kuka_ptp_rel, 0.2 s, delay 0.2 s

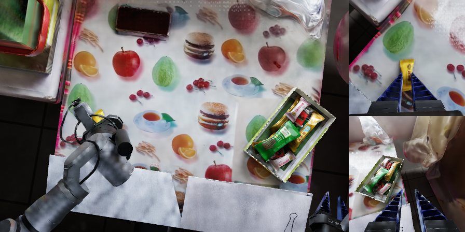R joints -20 -86 88 -143 40 77 33, 254 -339 144, 79 -16 -59, -21 -98 -1, 33. L joints -17 43 -32 -102 15 81 5, 354 329 17, 32 30 -90, 69 -72 0, 21. Camera 363 105 1084, 4 1 -100, 15 -99 0

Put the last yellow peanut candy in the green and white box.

R: GRIP(33.0)
L: PTP_REL {A1 -0.20, A2 2.27, A3 2.02, A4 -5.44, A5 2.53, A6 4.69, A7 -0.03}
L: GRIP(9.2)
